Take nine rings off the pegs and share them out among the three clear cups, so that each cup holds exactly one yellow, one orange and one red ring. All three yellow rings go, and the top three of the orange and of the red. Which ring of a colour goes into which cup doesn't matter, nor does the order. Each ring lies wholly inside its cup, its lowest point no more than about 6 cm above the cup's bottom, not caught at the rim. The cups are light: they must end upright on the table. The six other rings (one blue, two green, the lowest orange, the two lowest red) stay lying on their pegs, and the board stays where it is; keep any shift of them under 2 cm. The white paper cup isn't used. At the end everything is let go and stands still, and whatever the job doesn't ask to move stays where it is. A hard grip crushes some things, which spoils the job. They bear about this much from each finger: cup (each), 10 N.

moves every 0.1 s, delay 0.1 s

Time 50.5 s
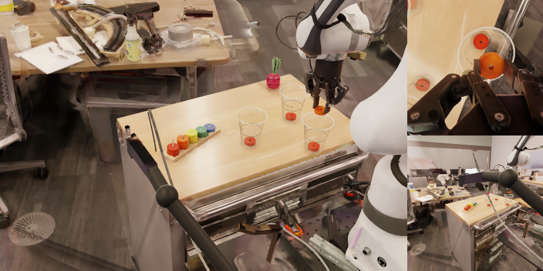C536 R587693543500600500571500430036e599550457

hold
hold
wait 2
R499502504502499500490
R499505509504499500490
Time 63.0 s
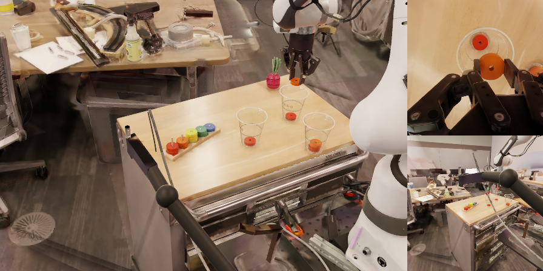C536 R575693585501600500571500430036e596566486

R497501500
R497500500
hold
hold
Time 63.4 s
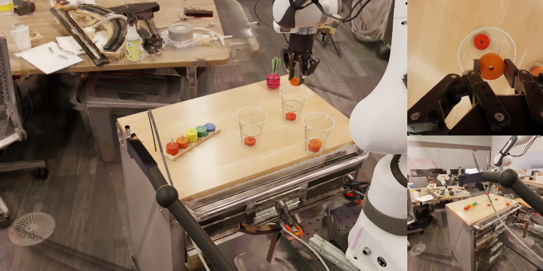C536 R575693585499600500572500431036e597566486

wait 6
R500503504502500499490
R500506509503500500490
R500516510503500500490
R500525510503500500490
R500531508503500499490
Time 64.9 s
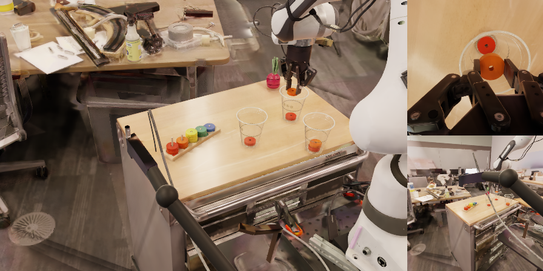C536 R574704586498600500572501431036e596571491

R503519506503500498490
R503516506503500498490
R504513506503500498490
R504510506503500498490
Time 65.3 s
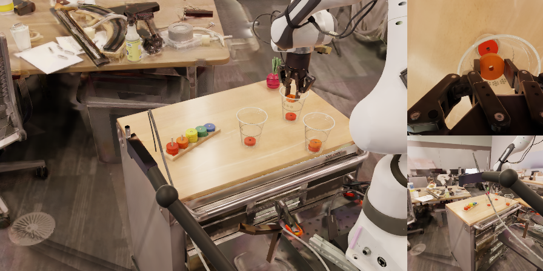C536 R573709586497600499572501431036e596574494

R504507506503500498490
R505505503502500497490
R505504501501500497490
R505503501501500497514
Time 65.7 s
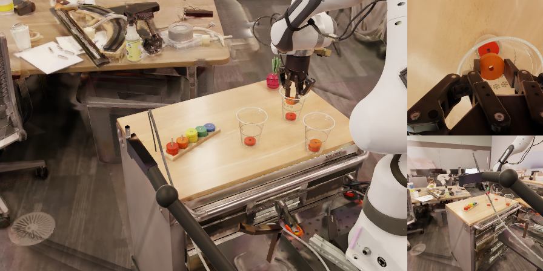C536 R574711585497600499572501431036e596575495

R505503501501500497511
R506498496499501497511
R507494490498501497500
R507477489497501497500
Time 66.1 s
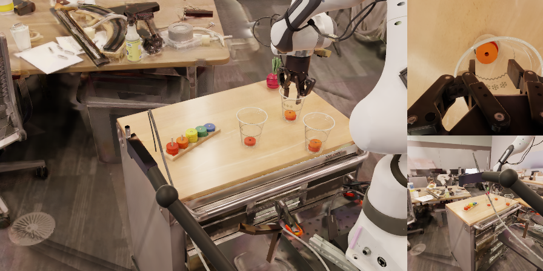C536 R574711585497600499572501431046e596575495

R506461490498501497500
R504442493
R501431495
R490434491501501498517
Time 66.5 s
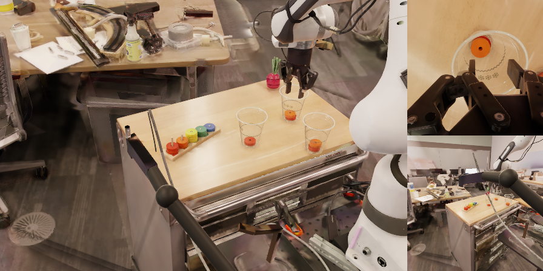C536 R575705584499600496572498431046e596572492

R481442487502500499517
R463460482503500499514
R450475477504501499500
R437489467503502498500
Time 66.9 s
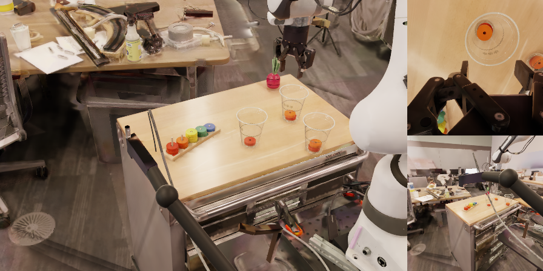C536 R567686583499600498573500432064e595564484

R431496460503502498500
R430498458502502498500
R431498459503502497500
R432499464505502498500
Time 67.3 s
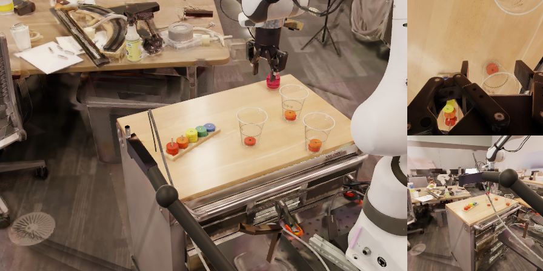C536 R544684573498600497574499432064e589563480

R431500468506502498500
R431511469506502499500
R430522470506502499500
R429537470505502499500
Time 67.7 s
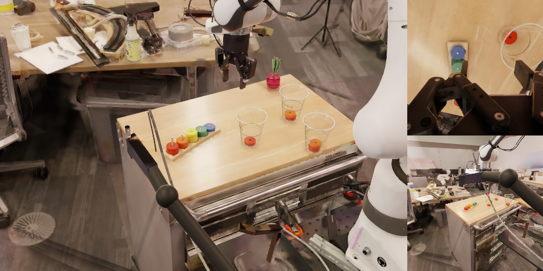C536 R521685562498600499574500432064e582563478

R427548470504502499500
R431551474503502500500
R434551478503502500500
R445546486503502500500
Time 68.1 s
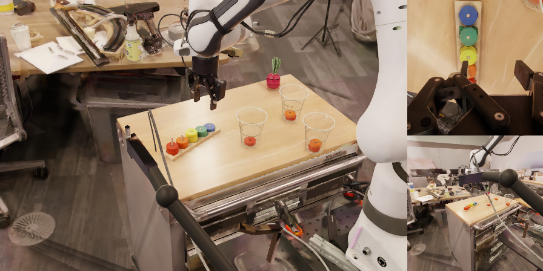C536 R499697549499600499574500433064e573569481

R453543491504502500500
R466538498504502500500
R475535502504503500500
R486531506504503500500
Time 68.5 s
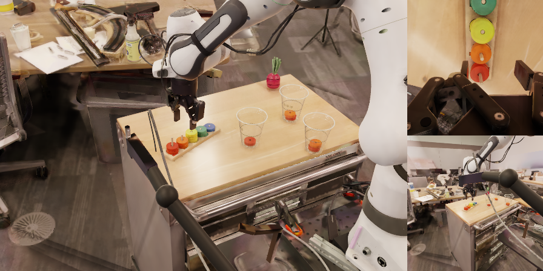C536 R486709543498600498574500432064e565577485

R492528508504502500500
R496525508504502500500
R498522507505502499500
R498518506505501499500
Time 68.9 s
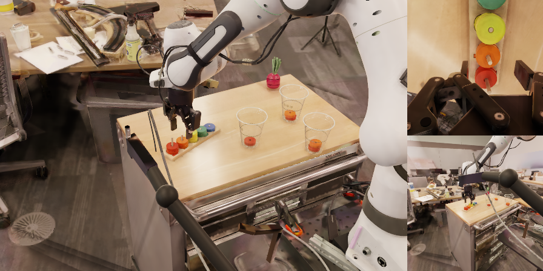C536 R484717543498600497573500431064e562582488

R497515505505501499500
R499512504504501499500
R502510502503501498500
R502508503504501498500
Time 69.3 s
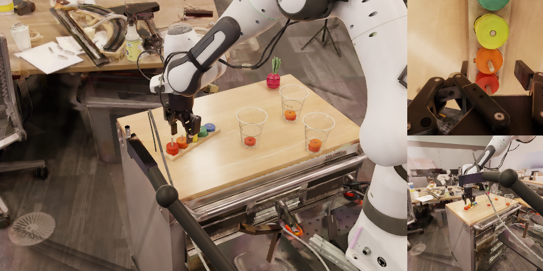C536 R484720543498600497573499431064e561585489

R501505504504501498500
R500504504504501498500
R500503504504501498500
R500503504504501498500
R500503504504501498500
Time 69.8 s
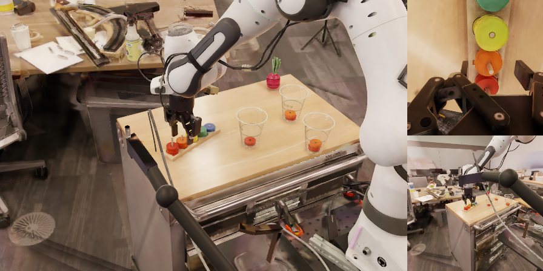C536 R485721543499600497572499431064e561585489

R499503503503501499500
R499502502
R499501502
hold
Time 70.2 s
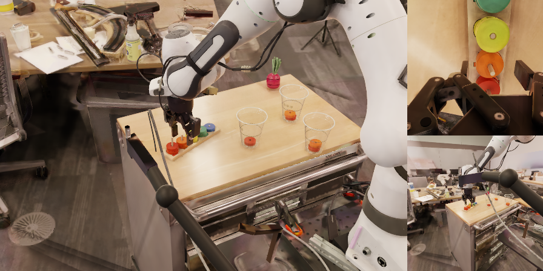C536 R485722543500600499572499430064e560586488

hold
hold
hold
hold
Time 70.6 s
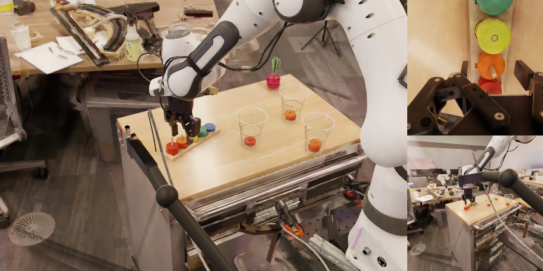C536 R485722544500600500572500430064e560586488

hold
R500500500500500500464
R500500501500500500464
R501500501500500500467
R501500501500500500477
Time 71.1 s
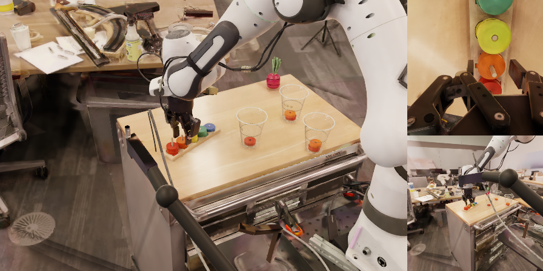C536 R485722544500600500572500430045e560586488

R502500499500500499487
R504500498499500498492
R504497498499500498492
R504494497499500498492
R505489497
R505484497
R505477496498501498490
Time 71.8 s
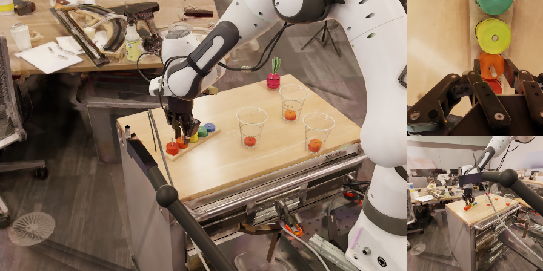C536 R485722544500600500572500430036e560585488

R506472495498501498490
R506464493497501498490
R506459491496501498490
R511448491496501499490
